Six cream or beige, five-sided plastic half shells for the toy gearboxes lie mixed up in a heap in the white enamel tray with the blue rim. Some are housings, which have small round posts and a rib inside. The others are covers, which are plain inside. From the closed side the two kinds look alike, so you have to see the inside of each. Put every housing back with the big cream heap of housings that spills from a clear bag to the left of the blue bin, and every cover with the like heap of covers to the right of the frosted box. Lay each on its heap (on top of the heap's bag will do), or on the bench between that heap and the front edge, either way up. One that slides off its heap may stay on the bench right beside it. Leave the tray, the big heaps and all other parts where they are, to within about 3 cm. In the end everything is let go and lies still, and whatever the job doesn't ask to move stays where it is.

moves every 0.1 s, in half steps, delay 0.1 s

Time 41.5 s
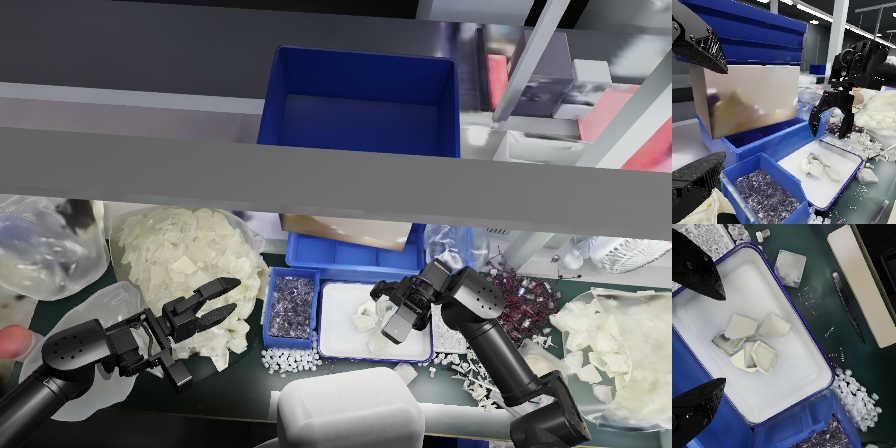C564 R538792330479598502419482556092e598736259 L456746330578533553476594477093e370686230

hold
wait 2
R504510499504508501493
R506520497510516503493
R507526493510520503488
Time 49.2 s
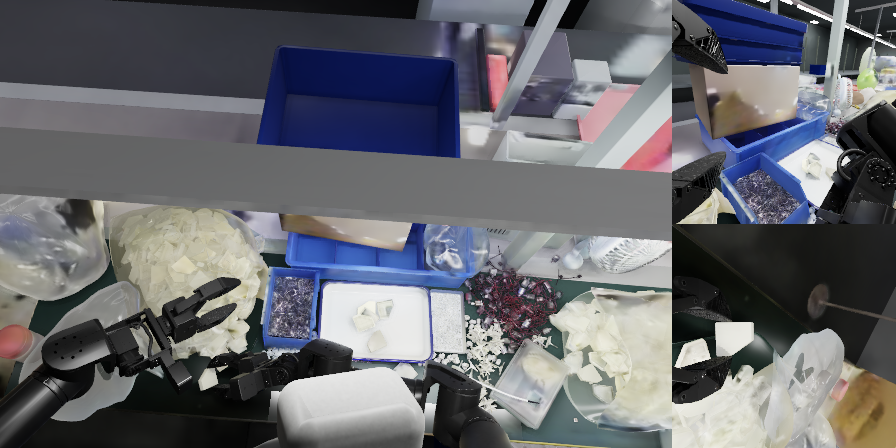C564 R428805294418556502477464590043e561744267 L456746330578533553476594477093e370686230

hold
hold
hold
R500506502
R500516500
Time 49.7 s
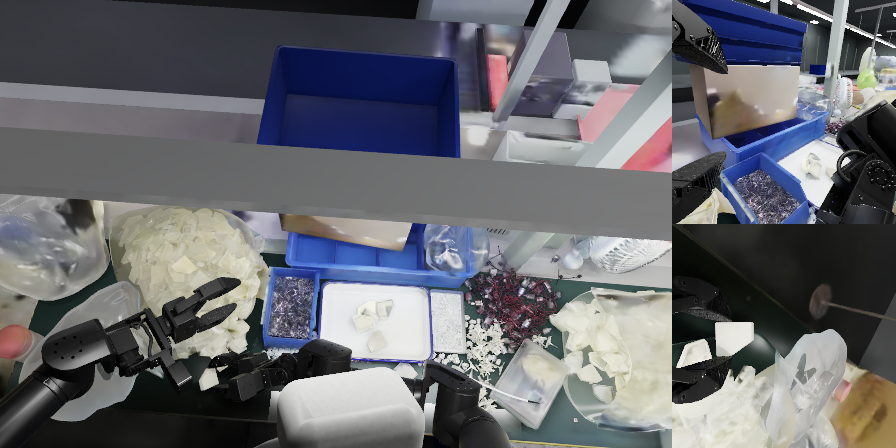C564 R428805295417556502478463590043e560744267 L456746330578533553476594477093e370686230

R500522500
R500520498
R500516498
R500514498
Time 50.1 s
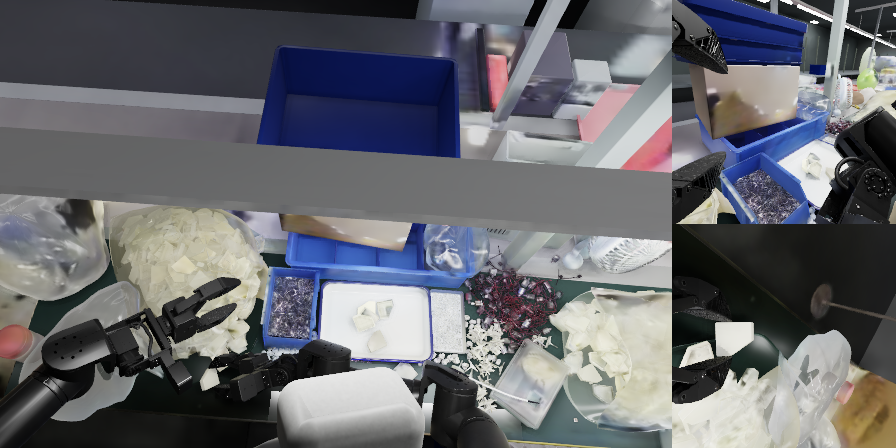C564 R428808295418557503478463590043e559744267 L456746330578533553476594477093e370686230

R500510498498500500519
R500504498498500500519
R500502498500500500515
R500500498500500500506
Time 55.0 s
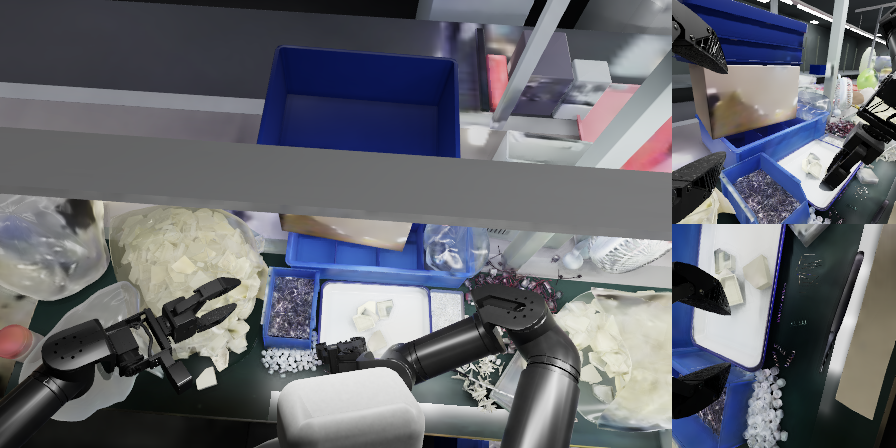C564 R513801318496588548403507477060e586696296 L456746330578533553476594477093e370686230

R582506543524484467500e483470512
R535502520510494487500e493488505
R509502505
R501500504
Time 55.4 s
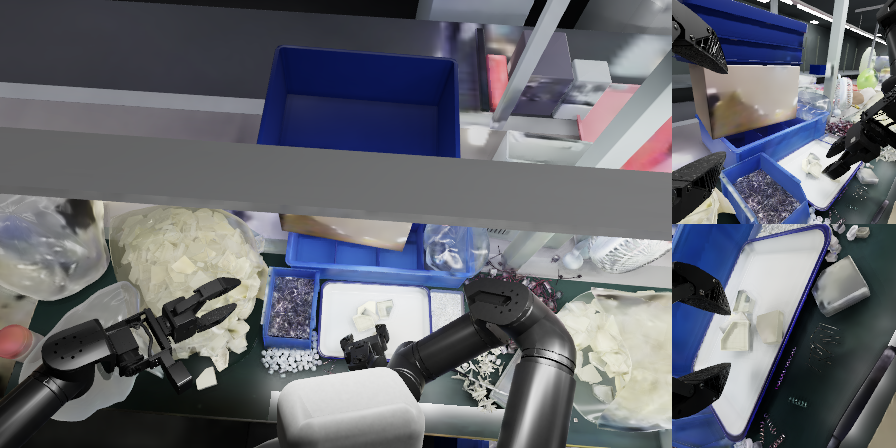C564 R523802323504582556407524472060e583691298 L456746330578533553476594477093e370686230

R501500504
R501500504
hold
hold
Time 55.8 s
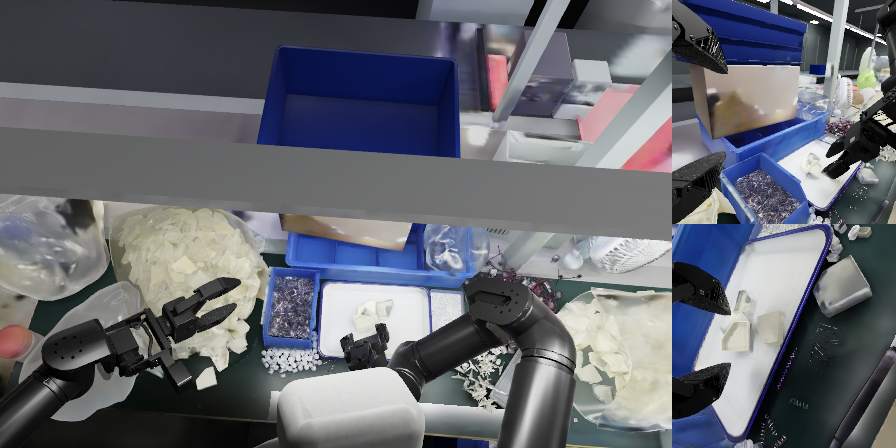C564 R523802323504582557407524472060e583691298 L456746330578533553476594477093e370686230

hold
R503510508
R506520513
R508526513
R506526511
R503516506e509518493
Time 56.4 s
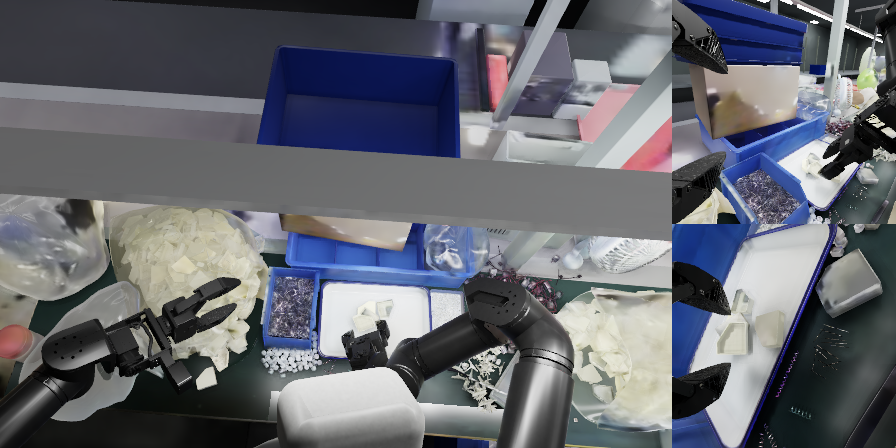C564 R524806327504582557407524472060e583693298 L456746330578533553476594477093e370686230

R503516504e511518492
R501518508
R501514508
R499512506
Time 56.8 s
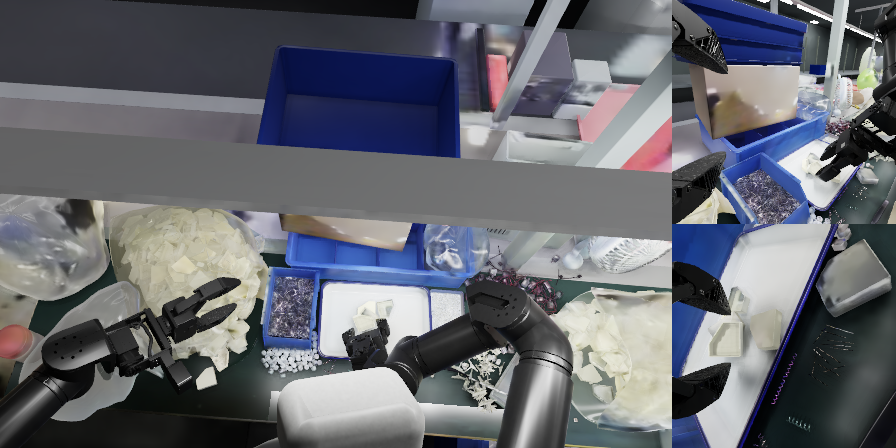C564 R524809329504582557407524472060e583696297 L456746330578533553476594477093e370686230

R499514504
R500510502498500500473
R500506498498500500473e507508495
R500502498500500500480e507508495
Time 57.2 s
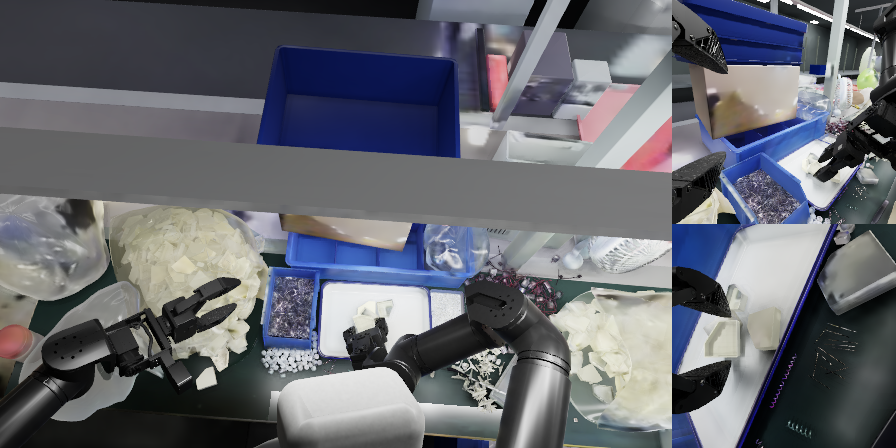C564 R524810329504582556407524472046e583696297 L456746330578533553476594477093e370686230

R502502498500500500489
R502502498500500500489
R502500498500500500489
R502490498
R500478498
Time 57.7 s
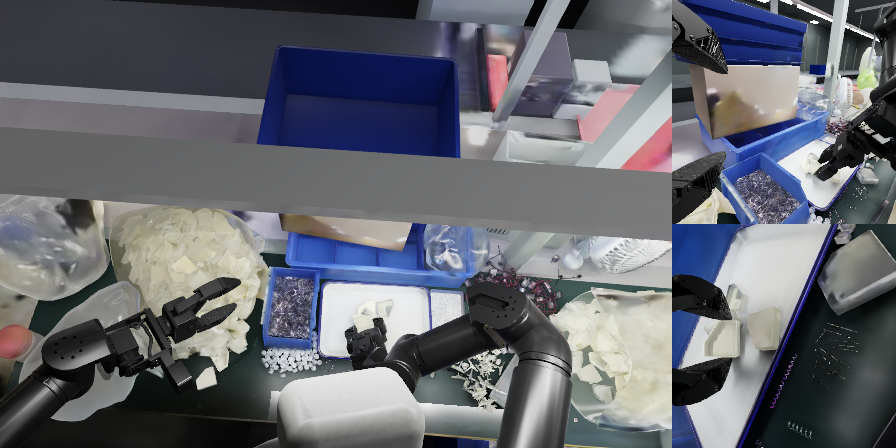C564 R524810329504582556407524472046e584696297 L456746330578533553476594477093e370686230

R498470500
R498468502
R498468502
R498466502
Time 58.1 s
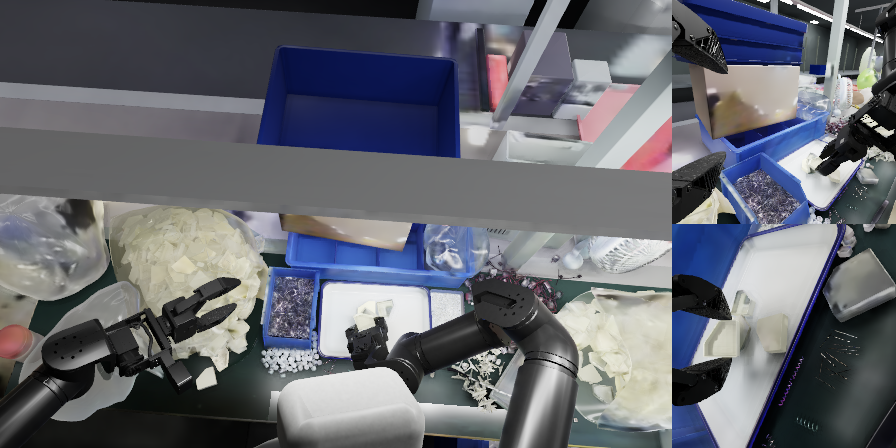C564 R524804329504583556407524472046e585693297 L456746330578533553476594477093e370686230

R498478502
R498492502
hold
hold
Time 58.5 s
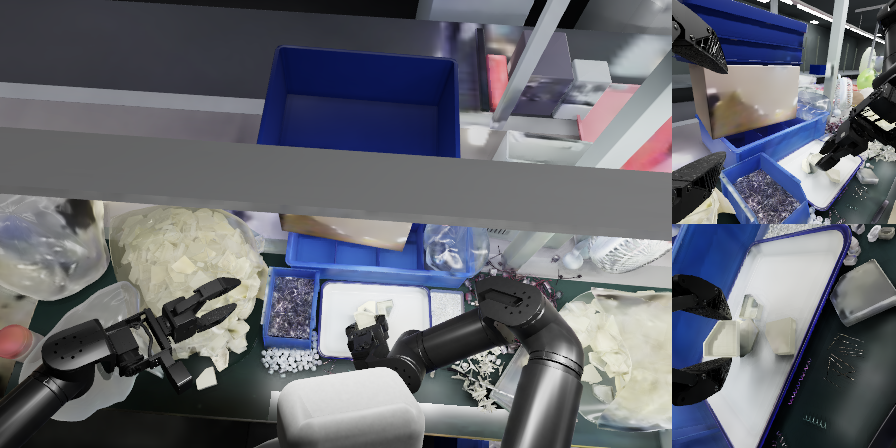C564 R524802329504582557407524472046e589690296 L456746330578533553476594477093e370686230

R531494508497504496490e516488496
R610480524492518485490e552464483
R686458532485534478490e590438462
R704440519481542482490e605428444
R667434500483538490490e592436437
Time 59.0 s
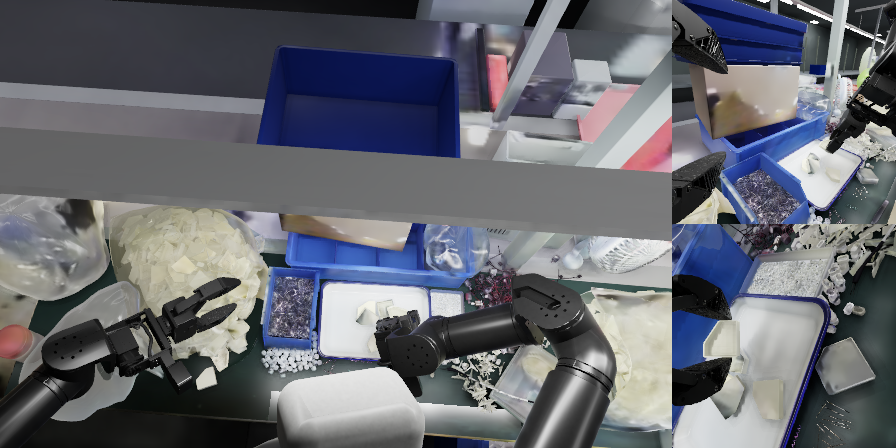C564 R557796332525587543406533488046e600683291 L456746330578533553476594477093e370686230

R602452492488524498490e560458454
R536476499496510501490e525482478
R506492501
hold
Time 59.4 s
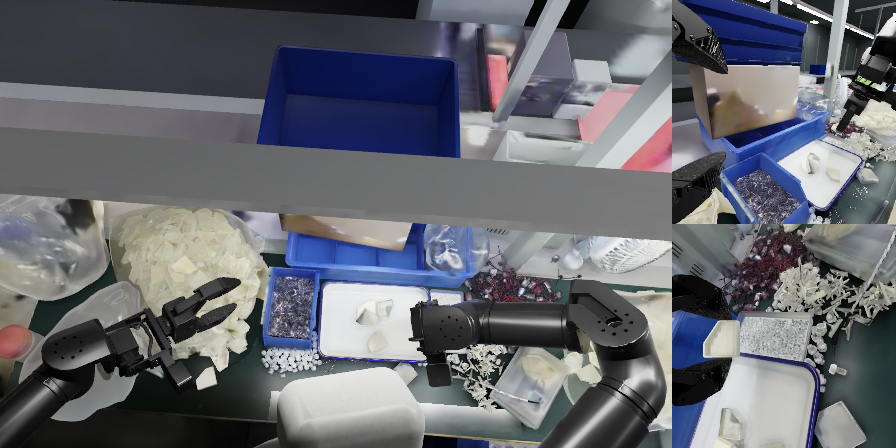C564 R569790331531588535406534496046e610676284 L456746330578533553476594477093e370686230

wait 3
R508502503500502500490e502502498
R534508510498514502490e511504490
R571516519495530505490e522510481
R606522522493544505490e530514470
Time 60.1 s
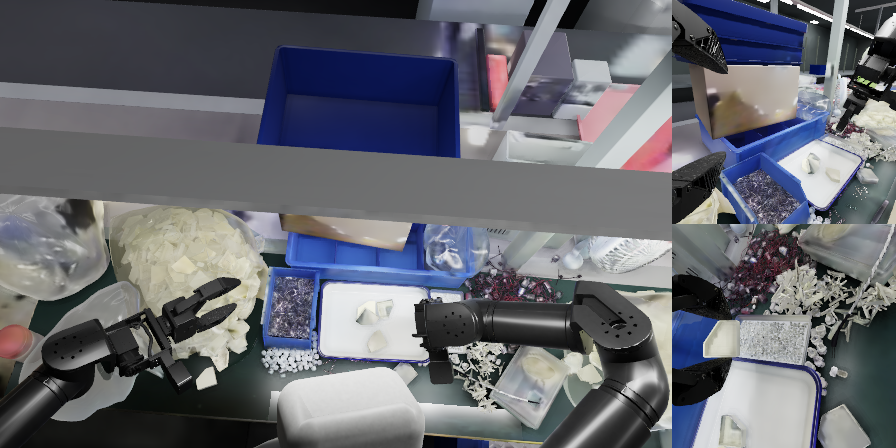C564 R576792332532590530405532505046e612677281 L456746330578533553476594477093e370686230

R632524519493554509490e537518461
R651526510494564515490e542520452
R667524500494570517490e543520446
R676518489498574518490e541520442
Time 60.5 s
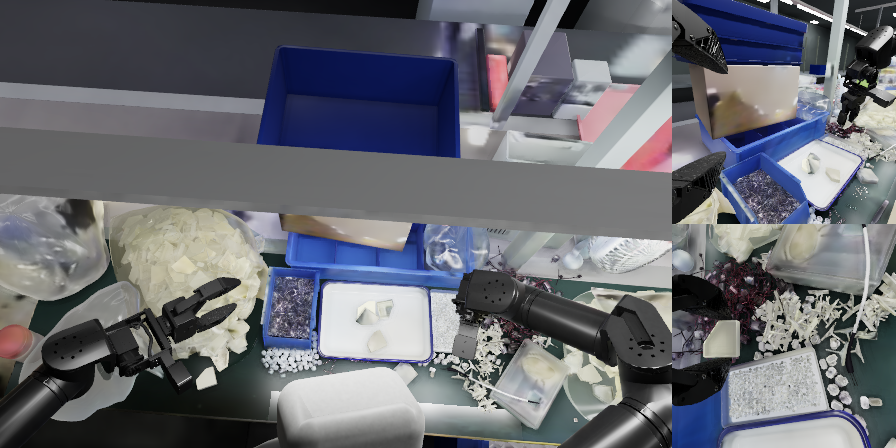C564 R605797334531594510413524544046e620680272 L456746330578533553476594477093e370686230

R679512478503576520490e540518438
R675504468507574521490e536516439
R665496466511568519490e531512441
R650490462512560515490e525510446
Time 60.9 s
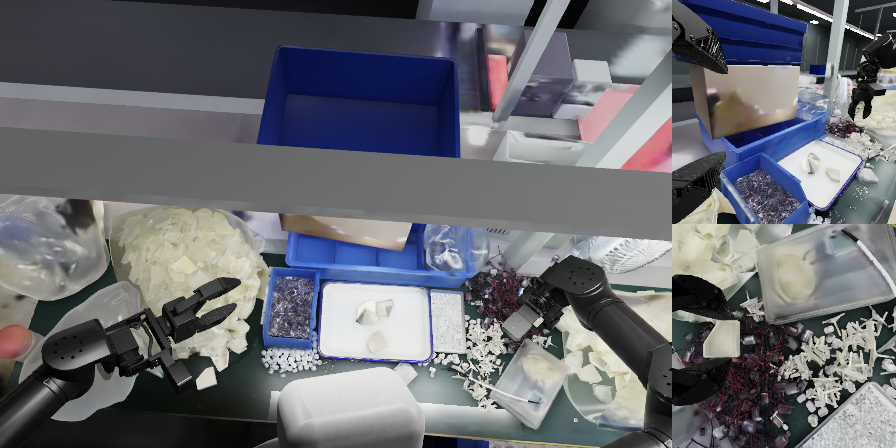C564 R639798328518598501444509583046e627683260 L456746330578533553476594477093e370686230

R628488463513550510490e520508453
R599488469511538509490e513506464
R560492480507522505490e507504479
R525496493504510499490e503500492
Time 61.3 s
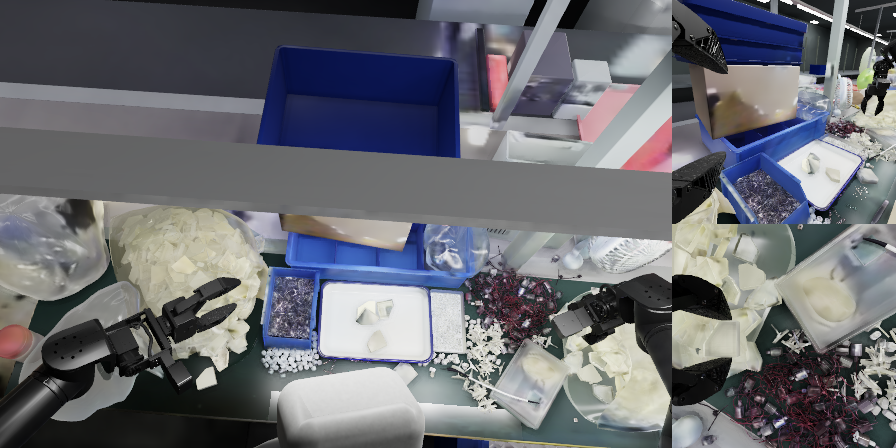C564 R659795322512599504469500595046e630684253 L456746330578533553476594477093e370686230

R504500497
hold
hold
hold
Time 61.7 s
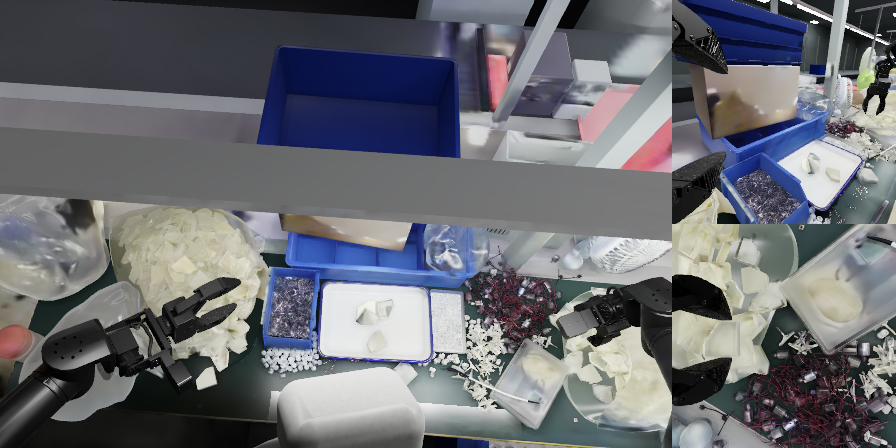C564 R660795322512599505470499595046e631684252 L456746330578533553476594477093e370686230

R502508500
R502518500
R502522498
R502520498
R504516497
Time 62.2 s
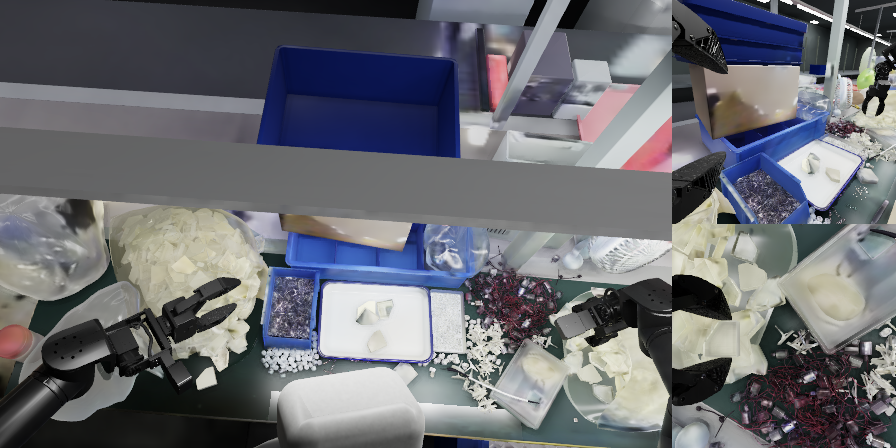C564 R659798322512599505470499595046e630685254 L456746330578533553476594477093e370686230

R504514497
R501510496498500500516
R500504498498500500516
R502502498500500500513
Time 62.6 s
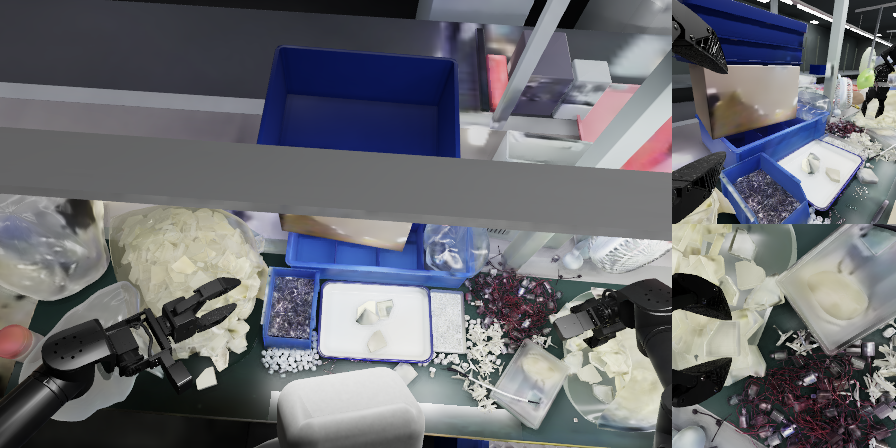C564 R660800322512599505470499595055e630686255 L456746330578533553476594477093e370686230

R502502498500500500506
hold
hold
hold
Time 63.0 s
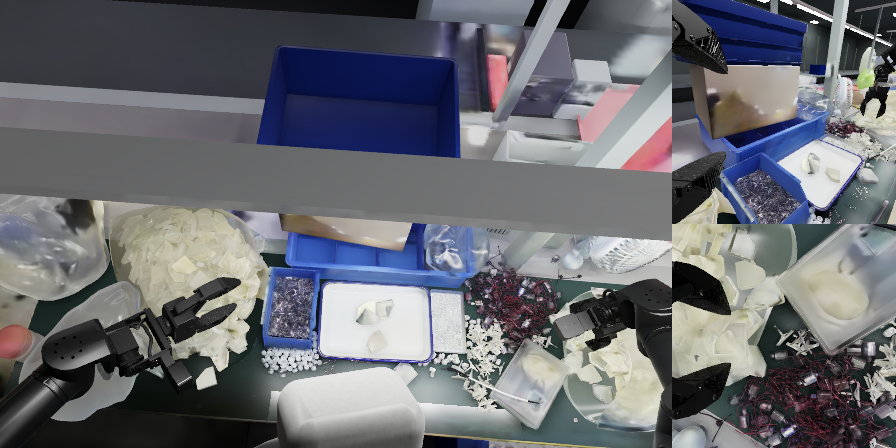C564 R660800322512599505470499595061e630686254 L456746330578533553476594477093e370686230

hold
R500492500
R498482498
R498474502
R499472506
R497474506
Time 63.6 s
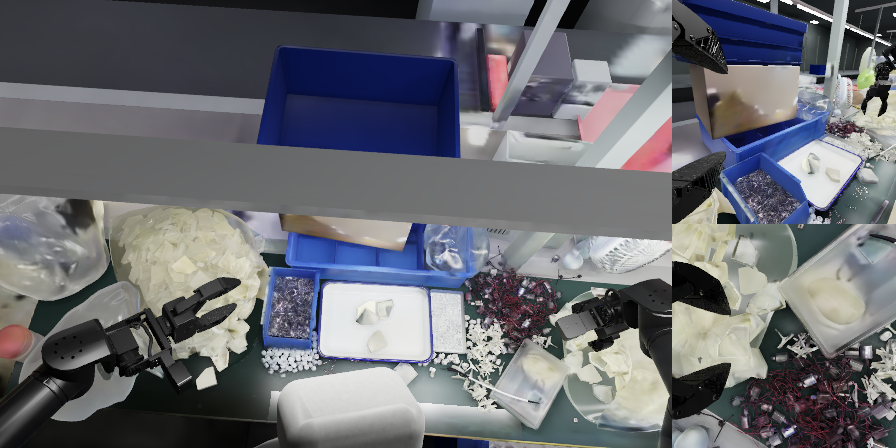C564 R660796321512599504470500596061e631685253 L456746330578533553476594477093e370686230

R497474504
R499482504
R499492506
R499498504
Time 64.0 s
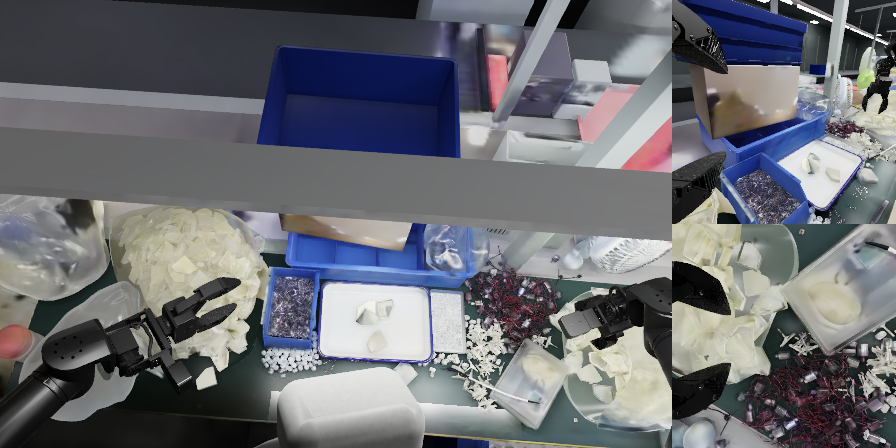C564 R660793321512599504470499595061e631684251 L456746330578533553476594477093e370686230

R499498504
R499498504
R499498504
R499498504
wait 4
R490502503498498500500e499502504
R461508513496496499500e497506508
R422518521492494499500e494512515
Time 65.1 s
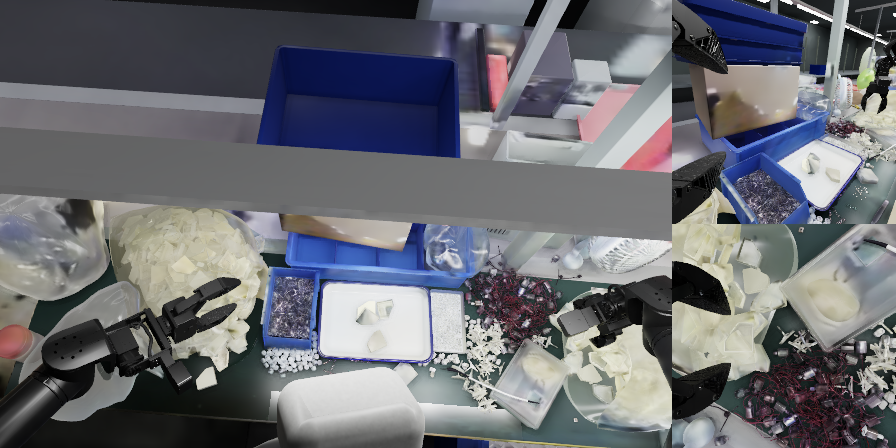C564 R657793323513599504470500595061e631685252 L456746330578533553476594477093e370686230

R380524524490492501500e491518521
R352522522488490502500e489524524
R326516513488490504500e487532524
R315506503489492506500e487536522
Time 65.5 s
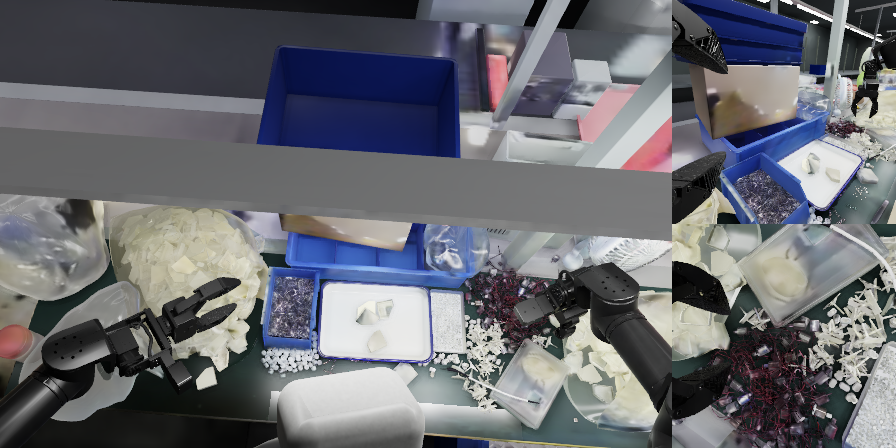C564 R634796328513599498466507594061e629688256 L456746330578533553476594477093e370686230

R319496486489492508500e486538518
R333486476491494509500e486538514
R359482468491496509500e489534510
R393482470493498507500e491528507
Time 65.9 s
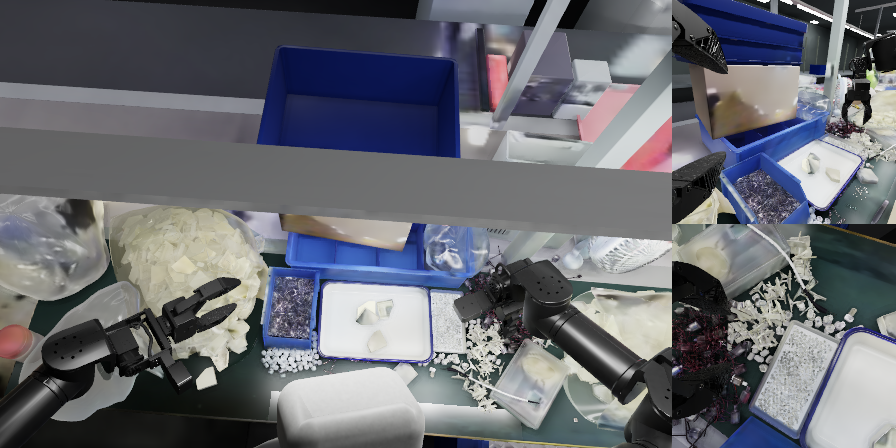C564 R596794324509599490463513592061e626695259 L456746330578533553476594477093e370686230

R437488480497498504500e494518503
R476496489e498506500
R497502494
R503502496
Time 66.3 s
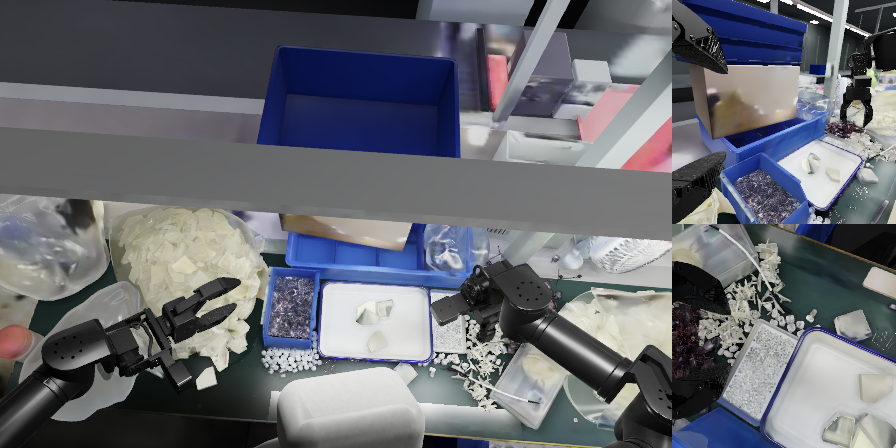C564 R588792322507599489461513591061e625698260 L456746330578533553476594477093e370686230

R504502497
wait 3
R490508501e495508507
R456522504501498496500e481526523
R410542504503494496500e459552540
R359552499506490499500e442574546
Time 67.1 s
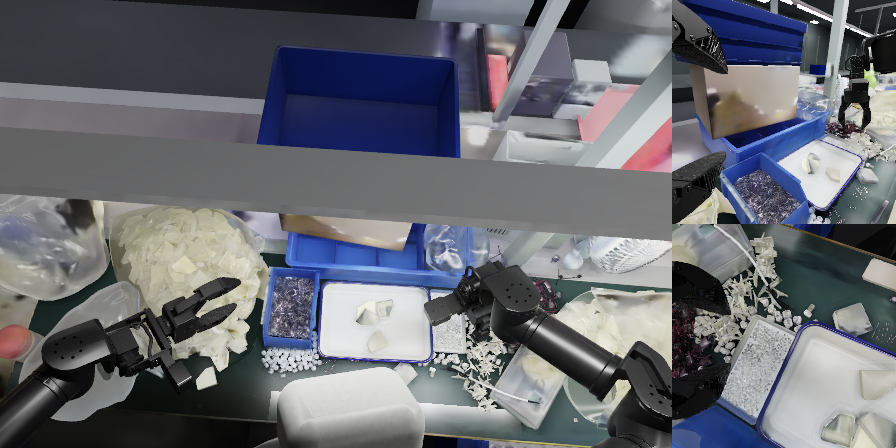C564 R583795323509599490462513592061e622702263 L456746330578533553476594477093e370686230

R329550489509494505500e425588542
R312540479510496511500e417592531
R322526469508500515500e418586519
R350514468506504515500e430570507
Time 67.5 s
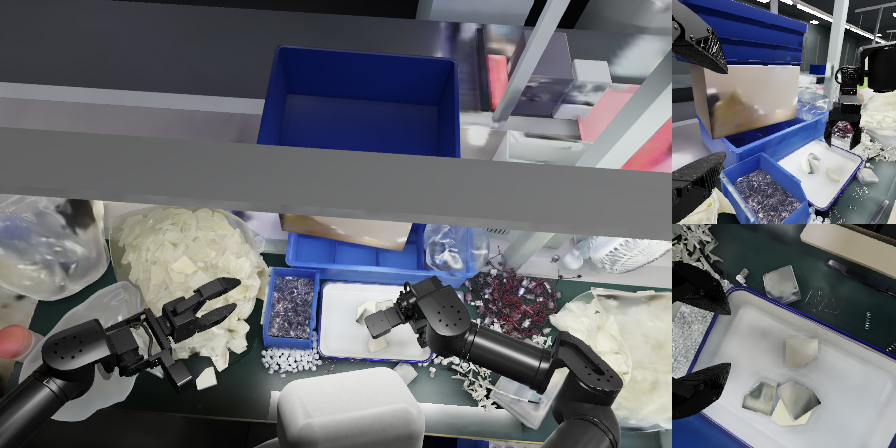C564 R546804321505600499460503591061e607718271 L456746330578533553476594477093e370686230

R404506477502504512500e454544502
R458502487499500506500e482518498
R492500499
R500500500
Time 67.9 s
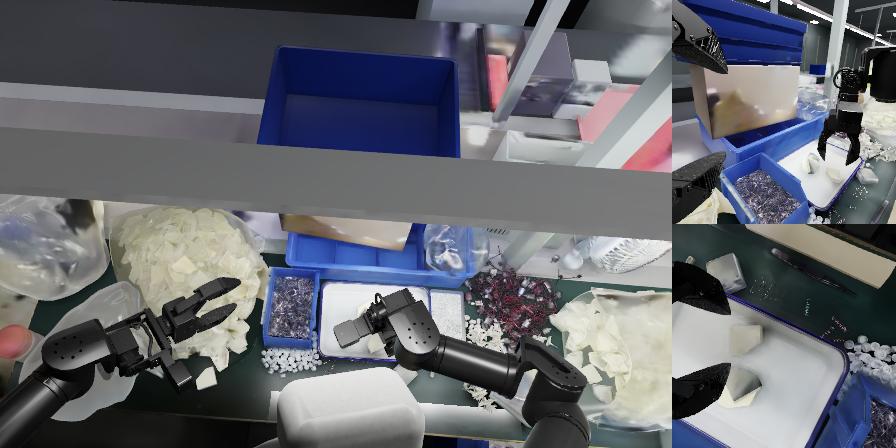C564 R534804319500600500461500592061e599726271 L456746330578533553476594477093e370686230

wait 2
R496510499
R492520499
R494526499
R496528499
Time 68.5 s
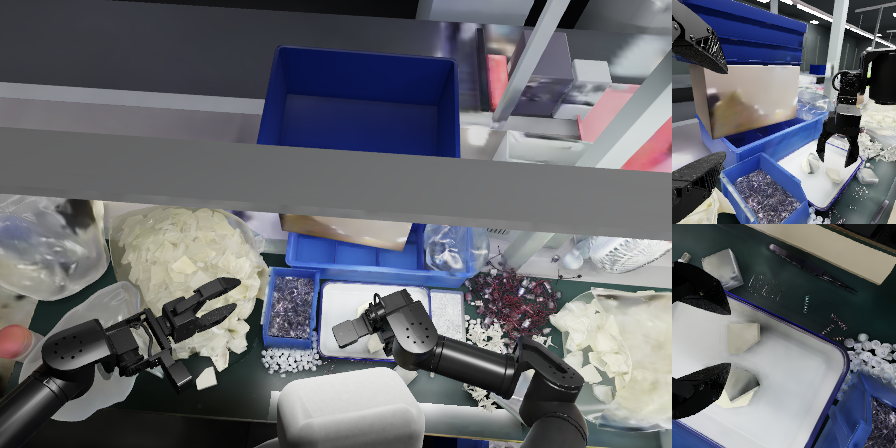C564 R533807319500600500461500592061e598727271 L456746330578533553476594477093e370686230

R498526498
R499524496
R499516496
R499514496
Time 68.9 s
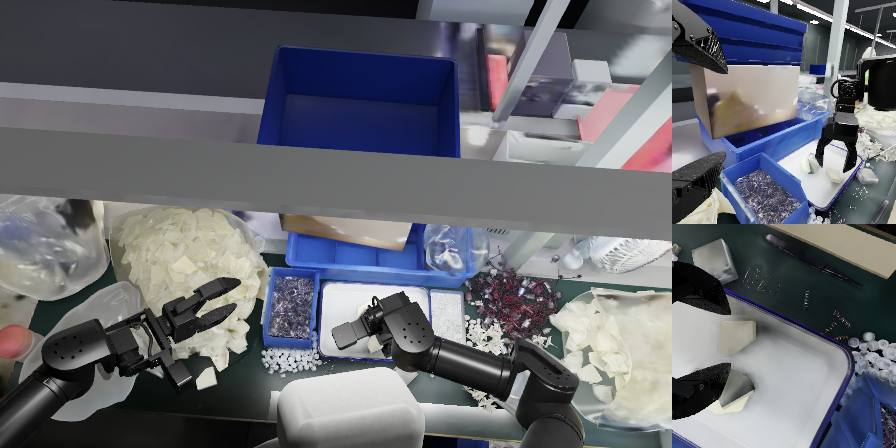C564 R533812319500600500461500592061e597728271 L456746330578533553476594477093e370686230

R498514498
R499510496500500500470
R497504496500500500470
R498502498500500500477
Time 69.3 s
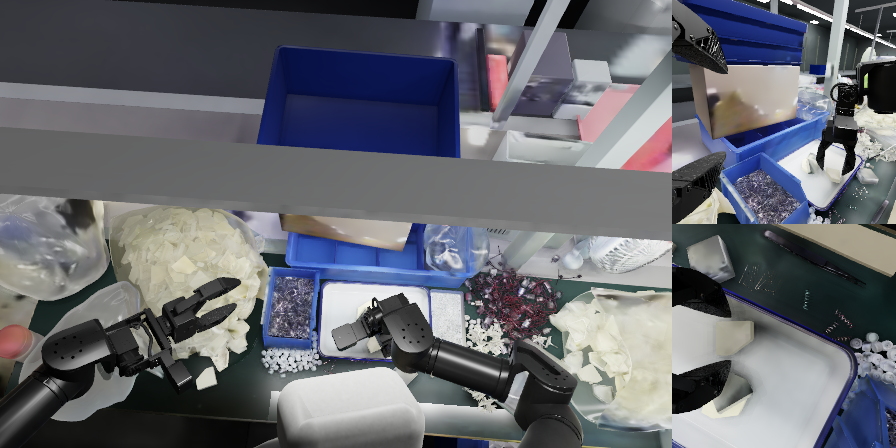C564 R533813319500600500461500592042e597729270 L456746330578533553476594477093e370686230

R498500498500500500489
R500500498500500500489
R500500498500500500489
R500490500
R500478500
R500470502
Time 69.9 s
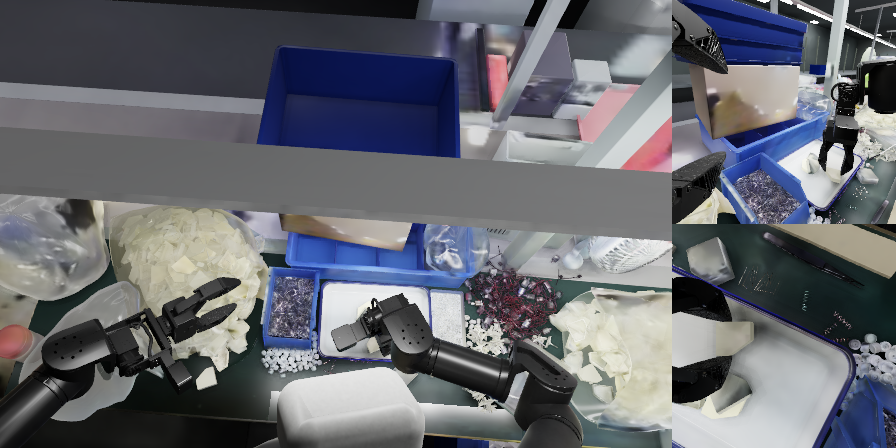C564 R533812318500600499461501592042e597728271 L456746330578533553476594477093e370686230

R501468504
R501468506
R501468506
R501478506e508484511
